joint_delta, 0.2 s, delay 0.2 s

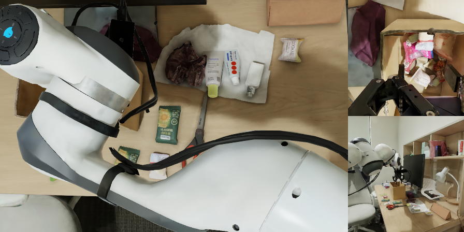R joints -9 65 67 -66 -61 107 -26, 701 362 178, 13 6 -99, -97 22 -11, 61. Camera 469 132 868, 19 12 -97, -14 -98 -15

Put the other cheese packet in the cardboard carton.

R416438526360531517721500
